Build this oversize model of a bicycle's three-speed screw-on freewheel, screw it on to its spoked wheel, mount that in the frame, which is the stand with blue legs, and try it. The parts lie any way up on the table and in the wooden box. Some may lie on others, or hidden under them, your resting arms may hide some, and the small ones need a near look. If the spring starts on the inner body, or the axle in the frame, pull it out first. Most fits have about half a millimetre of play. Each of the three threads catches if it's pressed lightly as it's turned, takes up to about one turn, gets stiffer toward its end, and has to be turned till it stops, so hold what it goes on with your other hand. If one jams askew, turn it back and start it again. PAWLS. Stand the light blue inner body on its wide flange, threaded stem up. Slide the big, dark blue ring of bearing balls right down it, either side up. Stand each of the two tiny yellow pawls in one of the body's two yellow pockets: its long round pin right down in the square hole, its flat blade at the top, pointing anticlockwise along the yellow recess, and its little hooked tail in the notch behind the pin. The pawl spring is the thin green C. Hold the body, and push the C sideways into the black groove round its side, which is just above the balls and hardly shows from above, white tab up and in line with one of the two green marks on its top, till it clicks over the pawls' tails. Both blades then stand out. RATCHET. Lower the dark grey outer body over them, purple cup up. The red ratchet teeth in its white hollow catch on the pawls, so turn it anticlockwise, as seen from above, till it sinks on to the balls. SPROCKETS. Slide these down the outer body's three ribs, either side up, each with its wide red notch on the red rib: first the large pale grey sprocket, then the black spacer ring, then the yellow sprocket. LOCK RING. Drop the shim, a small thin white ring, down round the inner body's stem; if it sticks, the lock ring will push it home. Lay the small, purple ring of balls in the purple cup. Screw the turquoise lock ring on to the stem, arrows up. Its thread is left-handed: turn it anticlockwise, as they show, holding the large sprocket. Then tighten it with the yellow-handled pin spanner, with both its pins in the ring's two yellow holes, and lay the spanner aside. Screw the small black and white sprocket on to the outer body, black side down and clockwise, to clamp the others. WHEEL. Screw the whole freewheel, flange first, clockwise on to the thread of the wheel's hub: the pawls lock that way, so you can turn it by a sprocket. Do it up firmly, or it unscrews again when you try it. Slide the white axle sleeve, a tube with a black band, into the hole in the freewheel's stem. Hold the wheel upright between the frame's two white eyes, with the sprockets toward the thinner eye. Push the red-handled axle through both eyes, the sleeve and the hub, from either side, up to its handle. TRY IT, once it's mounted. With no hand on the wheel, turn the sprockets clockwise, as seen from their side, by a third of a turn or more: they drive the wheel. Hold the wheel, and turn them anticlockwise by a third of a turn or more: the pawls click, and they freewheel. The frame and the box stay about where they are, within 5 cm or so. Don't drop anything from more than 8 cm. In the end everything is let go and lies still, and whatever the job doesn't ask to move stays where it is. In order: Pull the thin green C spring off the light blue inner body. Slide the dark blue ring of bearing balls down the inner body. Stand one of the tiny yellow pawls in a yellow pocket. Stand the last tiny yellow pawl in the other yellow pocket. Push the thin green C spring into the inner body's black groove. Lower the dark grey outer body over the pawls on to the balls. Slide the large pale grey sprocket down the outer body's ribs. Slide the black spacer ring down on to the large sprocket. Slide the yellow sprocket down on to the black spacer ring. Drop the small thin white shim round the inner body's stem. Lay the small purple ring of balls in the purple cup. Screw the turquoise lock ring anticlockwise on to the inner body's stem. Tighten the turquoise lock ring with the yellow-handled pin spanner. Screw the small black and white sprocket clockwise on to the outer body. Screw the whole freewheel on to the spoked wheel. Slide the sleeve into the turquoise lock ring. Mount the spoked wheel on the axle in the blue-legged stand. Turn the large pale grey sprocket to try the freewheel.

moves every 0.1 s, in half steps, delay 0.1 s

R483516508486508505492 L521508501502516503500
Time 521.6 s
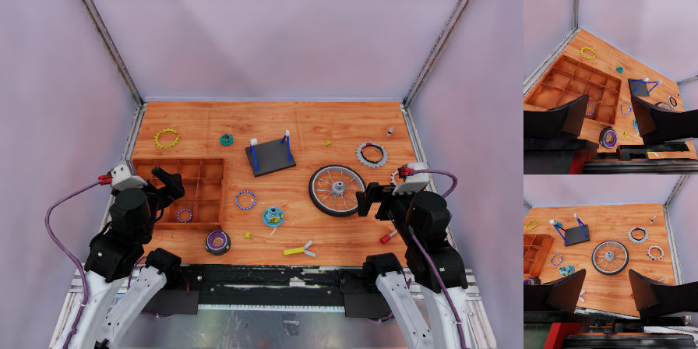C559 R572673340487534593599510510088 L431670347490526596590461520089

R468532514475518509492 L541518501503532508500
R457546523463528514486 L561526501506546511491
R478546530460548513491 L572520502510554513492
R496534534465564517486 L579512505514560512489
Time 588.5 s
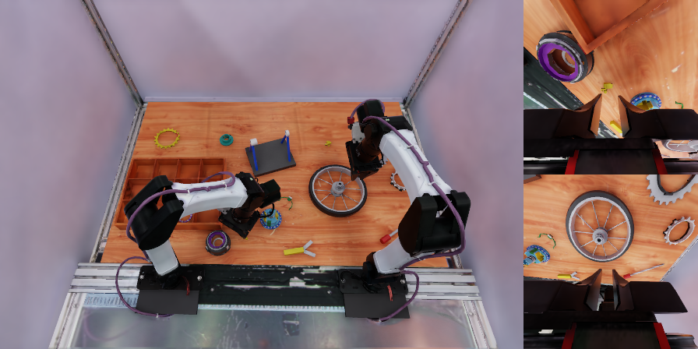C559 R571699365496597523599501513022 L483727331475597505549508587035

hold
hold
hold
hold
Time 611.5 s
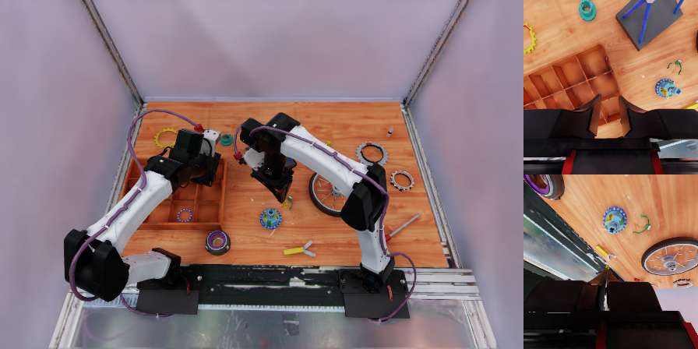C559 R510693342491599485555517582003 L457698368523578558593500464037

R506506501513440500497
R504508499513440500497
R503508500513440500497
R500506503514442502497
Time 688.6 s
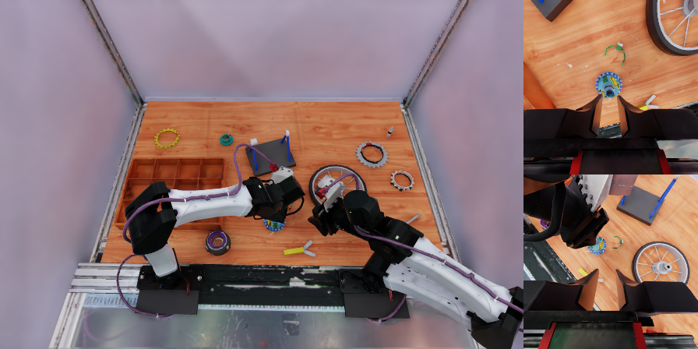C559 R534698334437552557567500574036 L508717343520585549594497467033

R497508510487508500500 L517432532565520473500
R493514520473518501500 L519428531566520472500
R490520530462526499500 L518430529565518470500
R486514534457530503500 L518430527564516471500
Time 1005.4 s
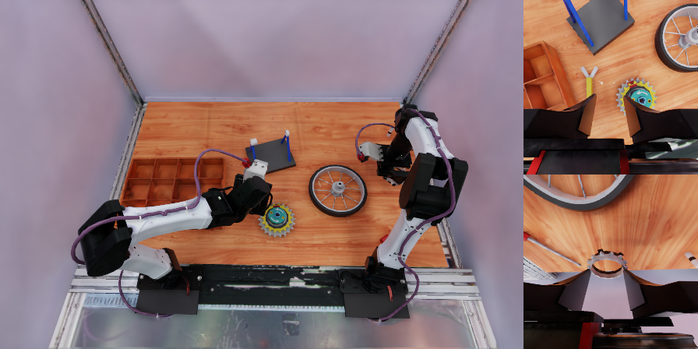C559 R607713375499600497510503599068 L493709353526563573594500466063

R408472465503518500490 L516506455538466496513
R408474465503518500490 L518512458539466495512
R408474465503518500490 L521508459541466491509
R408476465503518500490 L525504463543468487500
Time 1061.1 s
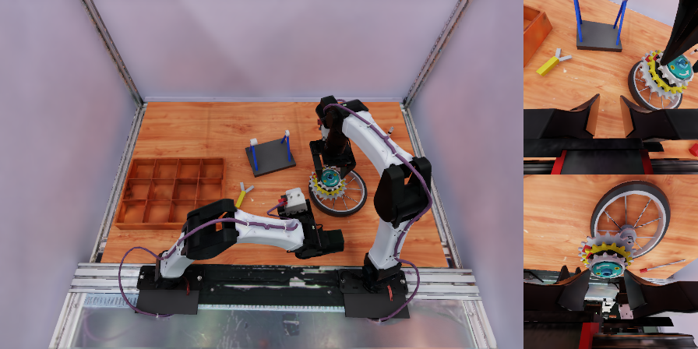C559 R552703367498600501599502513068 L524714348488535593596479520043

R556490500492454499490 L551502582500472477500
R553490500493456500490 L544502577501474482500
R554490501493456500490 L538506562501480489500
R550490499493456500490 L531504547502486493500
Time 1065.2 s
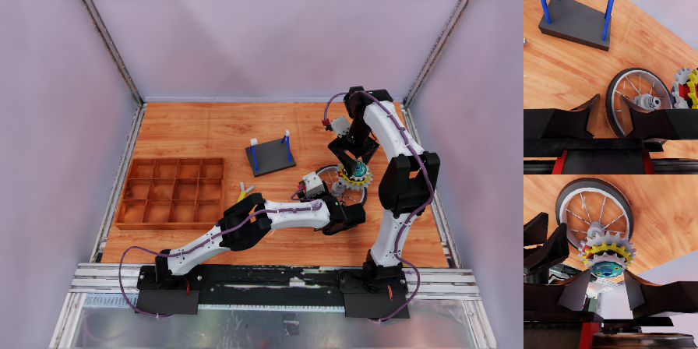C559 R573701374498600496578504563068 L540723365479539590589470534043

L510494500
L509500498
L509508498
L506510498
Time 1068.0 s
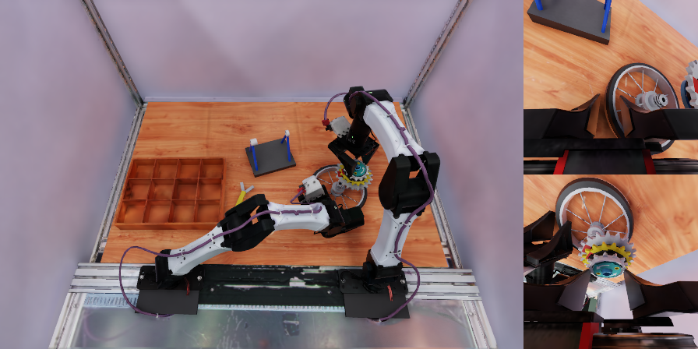C559 R573701374498600496578504563068 L541728365480539590589468533041

L500498500500500500491
L500498500500500500491
L500498500500500500491
L500498500500500500491
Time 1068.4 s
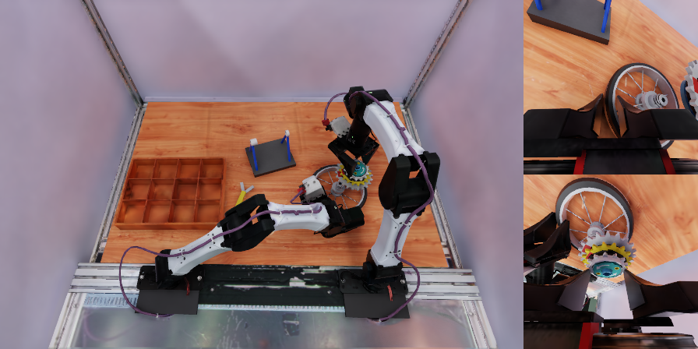C559 R573701374498600496578504563068 L541728365480539590589468533029

L500498500500500500491
L500498500500500500491
L500498500500500500495
L500498500500500500491
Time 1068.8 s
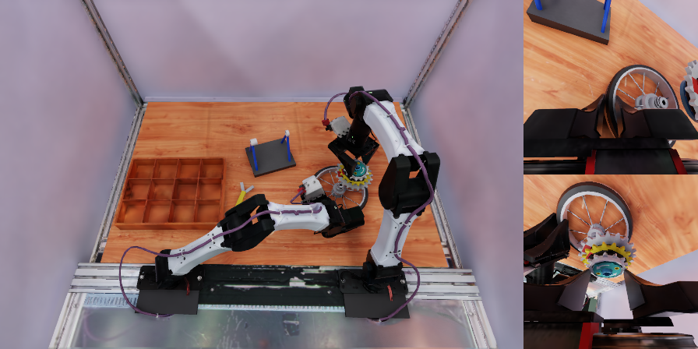C559 R573701374498600496578504563068 L541728365480539590589468533023

L500498500500500500495
L500498500500500500495
L500498500499500498495
L500498500499500498506
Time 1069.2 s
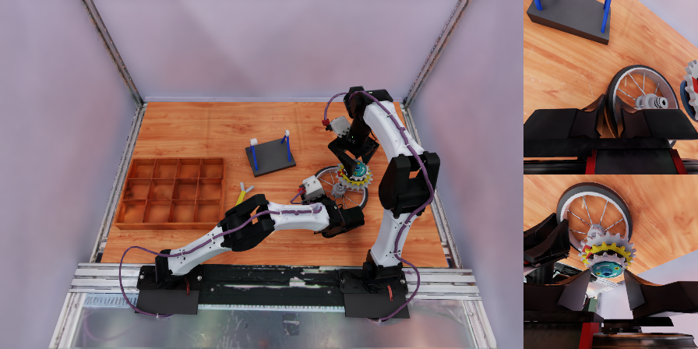C559 R573701374498600496578504563068 L541728365480539590589468533023

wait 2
R489506496
R477510490499500496490
R468514484498500494490
R461514482497500492490
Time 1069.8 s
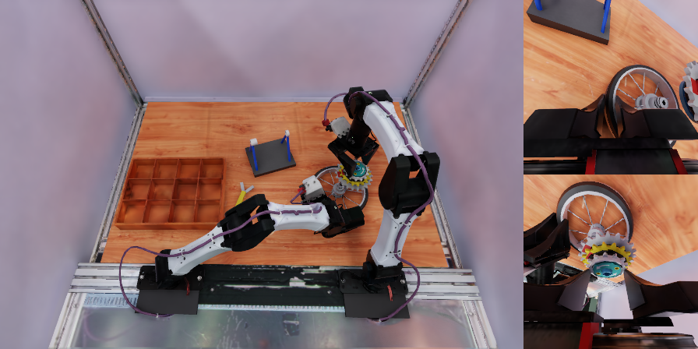C559 R572702373498600495578505562068 L541728365480539590589468533023

R467510490501500494490
R475508494502500493490
R484510495502502493490
R484508492501502492490
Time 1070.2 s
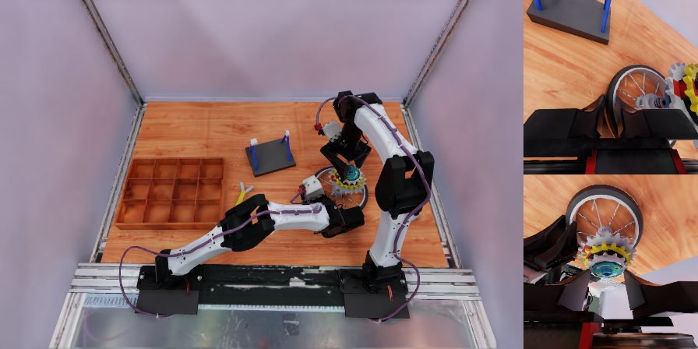C559 R567703371499600493578505563068 L541728365480539590589468533023

R481508492502500493490
R485512494502500493490
R488516494502500493490
R493512498502500493490
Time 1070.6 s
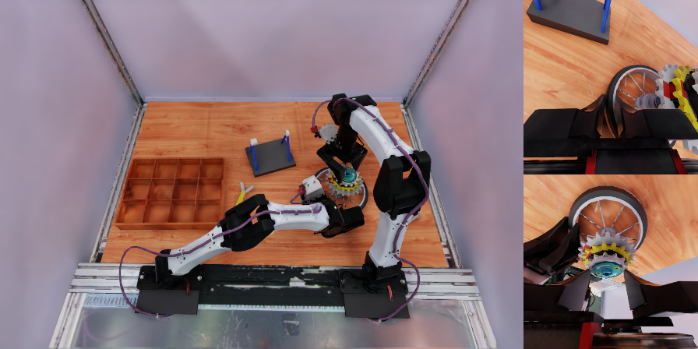C559 R565704370501600492578505563068 L541728365480539590589468533023

R494508499505500494490
R496504501504500495490
R497504500504500495490
hold
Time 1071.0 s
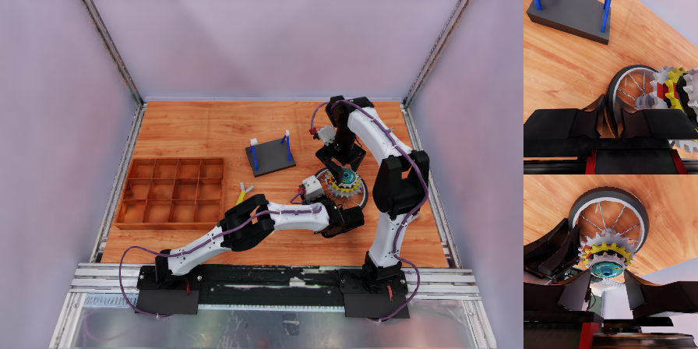C559 R564706370502600492578504562068 L541728365480539590589468533023

hold
hold
hold
hold
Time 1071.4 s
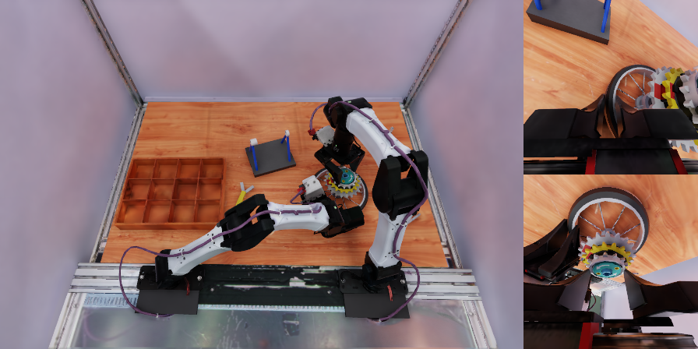C559 R564706370503600493578502563068 L541728365481539590589468533023

R501496502
hold
hold
hold
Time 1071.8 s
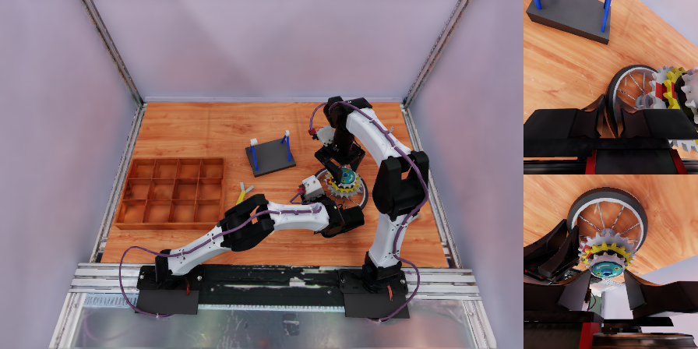C559 R564706370504600494578501563068 L541728365481539590589468533023

R500502500
R498504501
R498506501
R498506501497500500490
R498510501
R498514501
R498520501
R498526501
R500530500
R500530500
R500530503
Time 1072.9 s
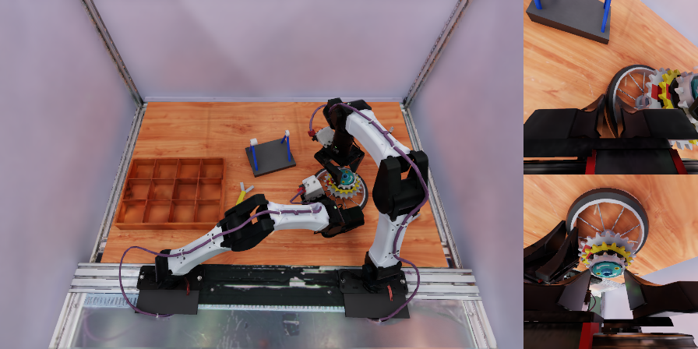C559 R564708370504600493578501563068 L541728365481539590589468533023

R500530503500500500490
R500532500
R501530502
R501522502
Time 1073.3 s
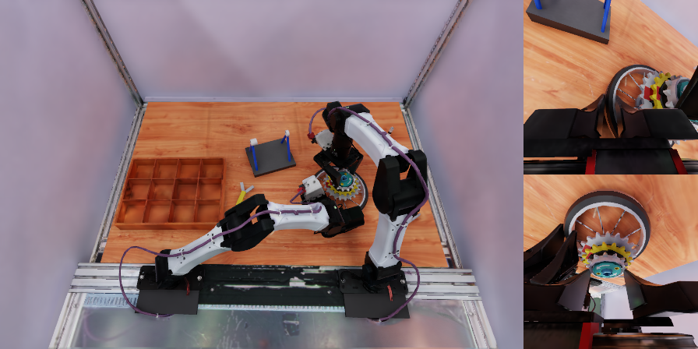C559 R564711370504600494578501563068 L541728365481539590589468533023

R502518499
R503518500
R503518500
R503518500
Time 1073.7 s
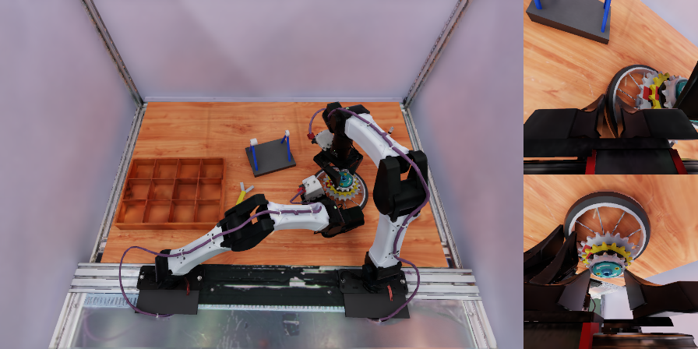C559 R564711370503600495578501563068 L541728365481539590589468533023

R503518500
R500500500500500500490
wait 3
R500500500502500503490
R500502500505500509490
R500502500506512508490
R498502501503524508490
R498504501501554504490
R498506501499580506490
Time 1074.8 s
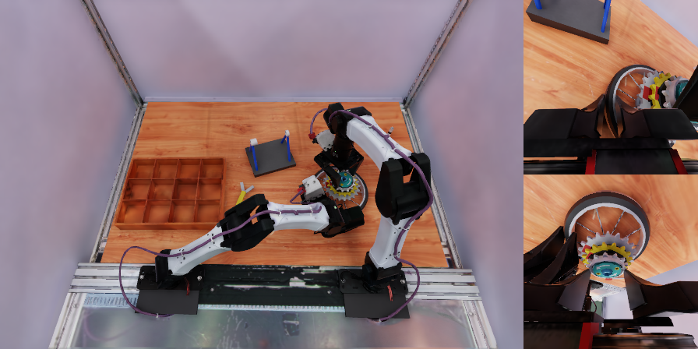C559 R564711369503600498581499559068 L541728365481539590589468533023

R497506502499602506490
R495506504499612506490
R494506502499616506490
R492506503498618504490
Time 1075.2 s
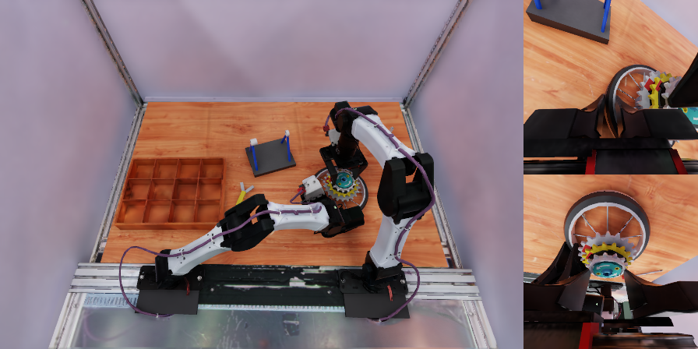C559 R564711369502600498598499521068 L541728365481539590589468533023

R492508503498620504490
R491508502498620504490
R491506502499620506490
R491508502501620504490
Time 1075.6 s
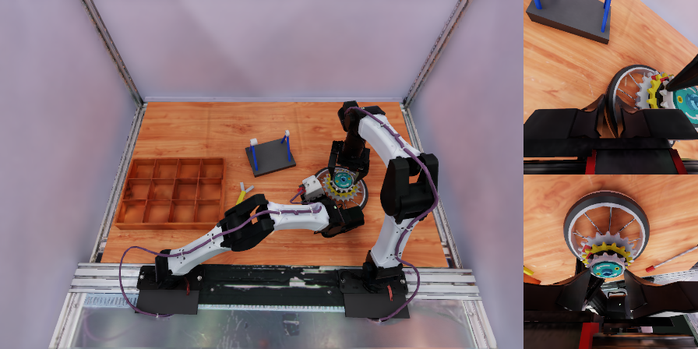C559 R564711369502600498594497467068 L541728365481539590589468533023

R490508503499620506490
R490506503499622506490
R491508505498622507490
R490508503498624507490
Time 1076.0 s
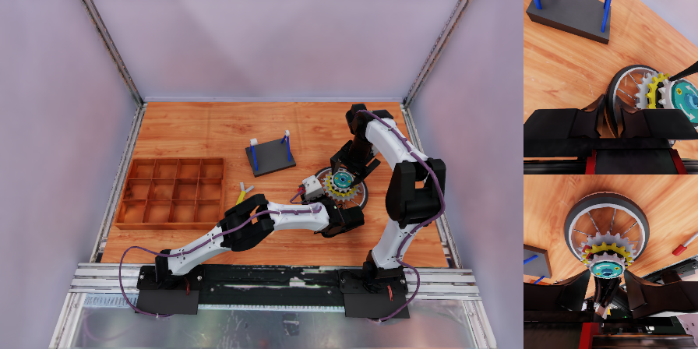C559 R565712369502600499565498424068 L541728365481539590589468533023

R489506506498624507490
R489506506498622507490
R490508507498624507490
R490508510499626506490
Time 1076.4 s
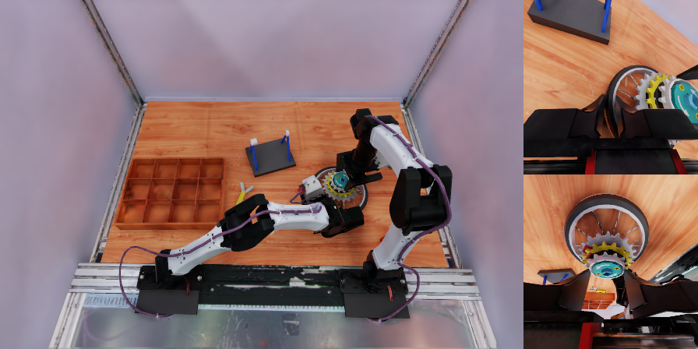C559 R565712369503600498517498401068 L540728365480539590589469533023

R490506510499596506490
R489506511499562506490
R487508513499534506490
R487508513499520506490
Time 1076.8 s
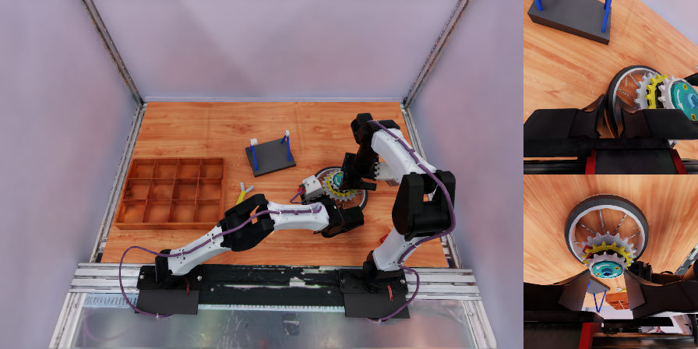C559 R565712368503600497476498403068 L540728365480539590589469533023

R500500500500500500490
R500500500500500500490
hold
hold
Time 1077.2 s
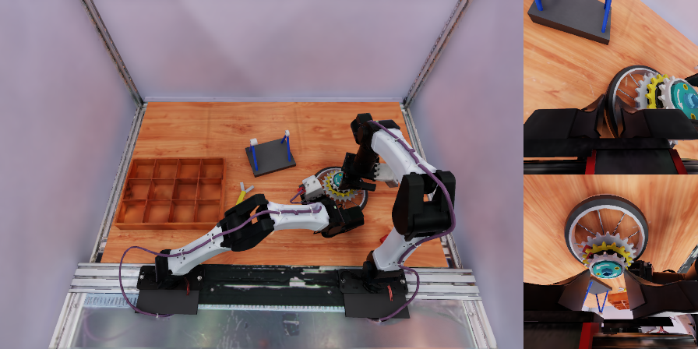C559 R565712368503600497473497404068 L540728365480539590589469533023

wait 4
R500500500500500500515
R500500500500500500515
R500500500500500500514
hold
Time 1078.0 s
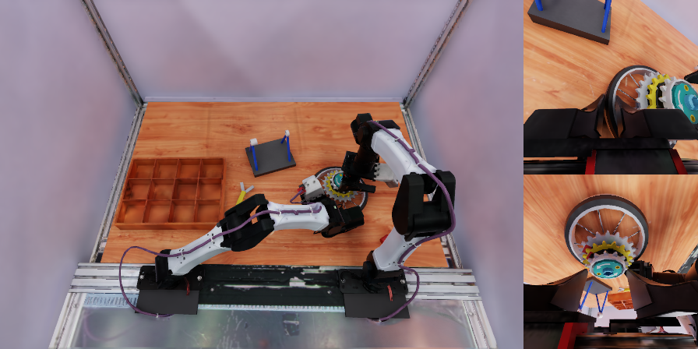C559 R565712368503600497473498404081 L540728365480539590589469533023

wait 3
R497498500500500503500
R497494500500500507500
R497494500500458507500
R497494500499418506500
R497496502499380506500
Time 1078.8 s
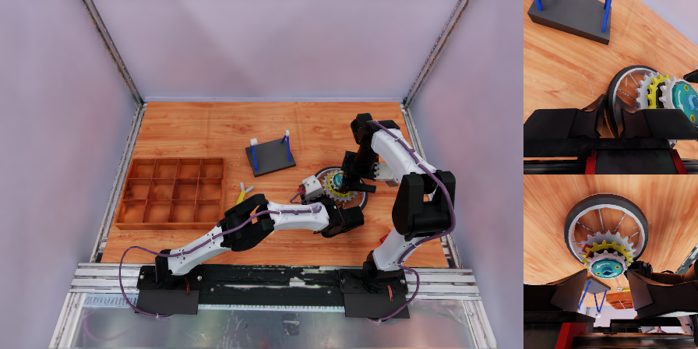C559 R565712368502600497481498402082 L540728365480539590589469533023

R499496506499362506500
R501502502495354504500
R502502496495350504500
R502500496495346504500
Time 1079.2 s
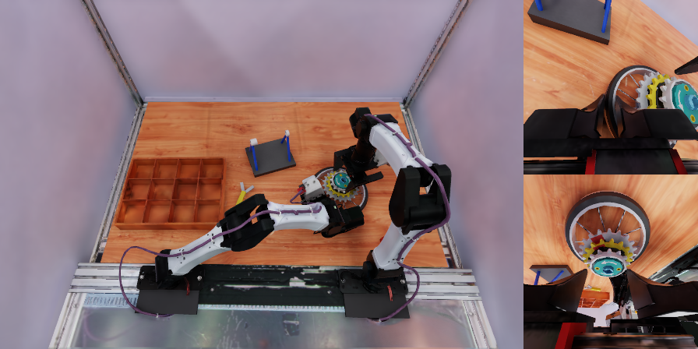C559 R565711369502600499540498408082 L540728365480539590589469533023

R499500496495344504500
R496500495495342504500
R496502498495342504500
R497502500495344504500
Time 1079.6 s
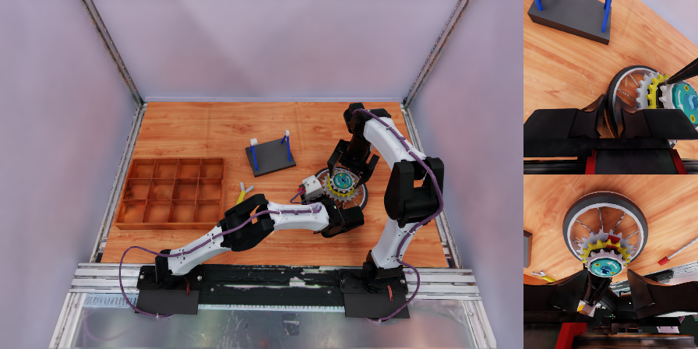C559 R565711368501600499590498457082 L540728365480539590589469533023

R500500503497344502500
R498500504497344502500
R498500507497344502500
R497502510497386502500
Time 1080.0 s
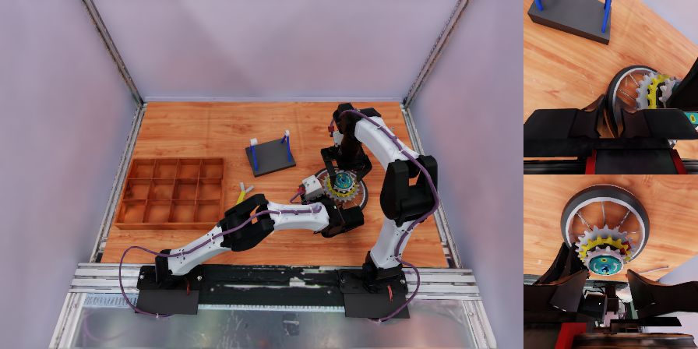C559 R565711367501600498596499527082 L540728365480539590589469533023

R495504514497426502500
R497504510498462504500
R496504508498480504500
R493504508498488504500
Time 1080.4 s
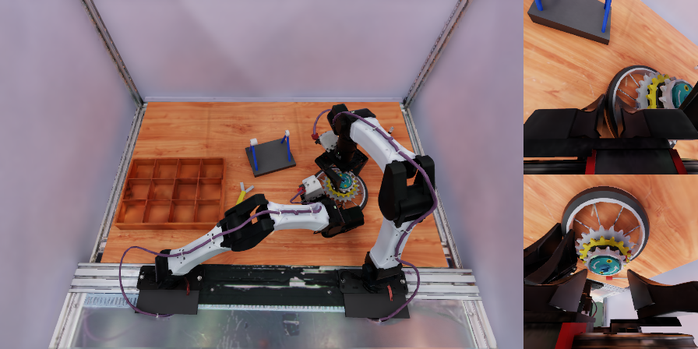C559 R565711368501600498580500560082 L540728365480539590589469533023

R492506506498494504500
R492504506498496504500
R492504506
R494504505
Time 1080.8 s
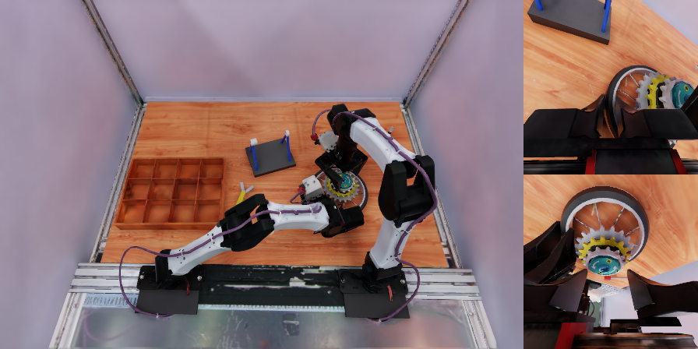C559 R565711368501600498578500563082 L540728365480539590589469533023

R494504505
R494500505
R495498504
hold
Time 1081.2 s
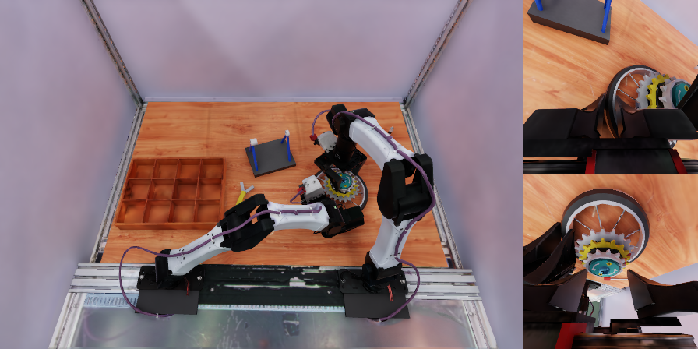C559 R565712369501600498577501563082 L540728365480539590589469533023

hold
hold
R500500497499500498460
R500500497499500498460
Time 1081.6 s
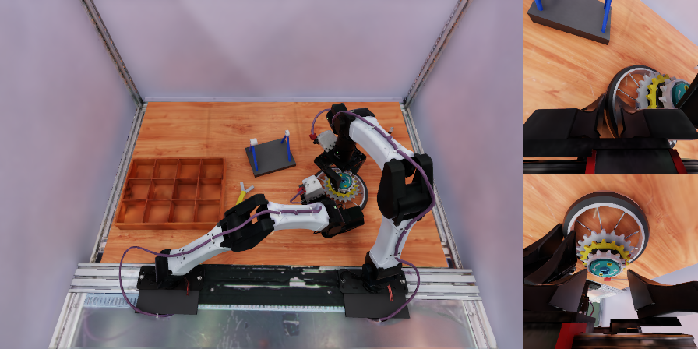C559 R564712369499600498577502563077 L540728365480539590589469533023

R502500499499500498460
R504500502500500497460
R504500502500500497460
R503502500502500499460
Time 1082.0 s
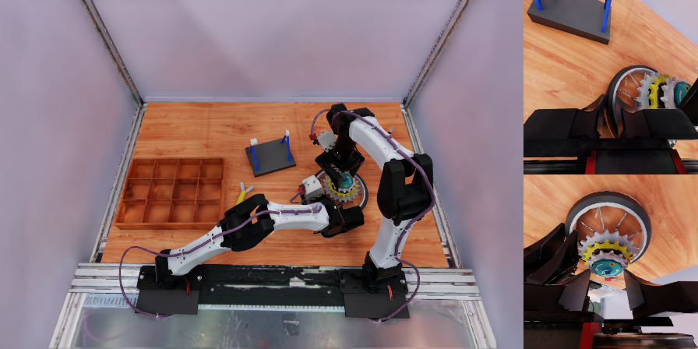C559 R564712369499600497577503564068 L541728365480539590589469533023

R503500500
R503502500
R503500500
R503500500
R503502500502512499490
R503504500502524499490
R501508502502554499490
R501510502500582500490
R501514502500604500490
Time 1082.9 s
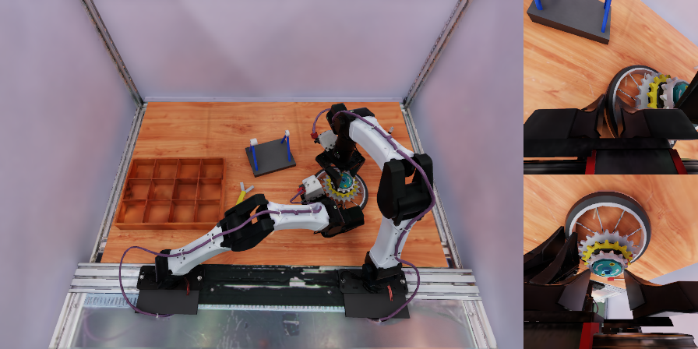C559 R564712369500600498583501555068 L541728365480539590589469533023

R501514502498614501490
R498514501498620501490
R498516501497622502490
R498516501497624502490
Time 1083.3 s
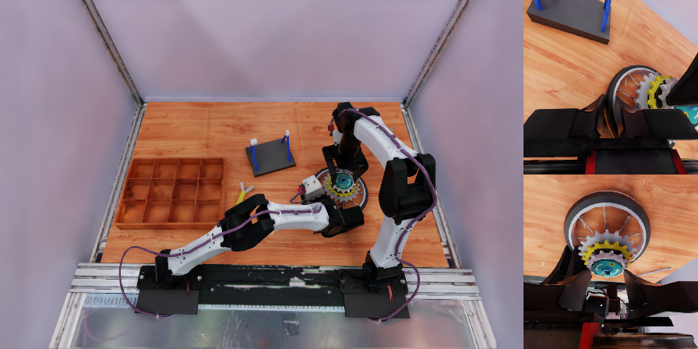C559 R564712369501600499599499510068 L541728365480539590589469533023

R497518500498624504490
R497518500500624503490
R496516501500624503490
R496514501500624503490
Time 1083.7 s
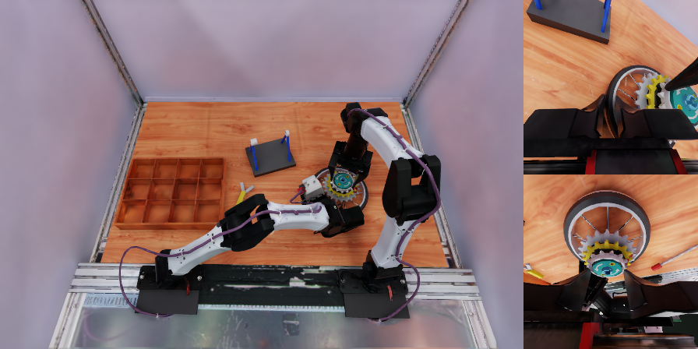C559 R564712369501600499590499457068 L541728365480539590589469533023

R496512501497626502490
R496510501498628504490
R496510501498628504490
R496510501500628503490
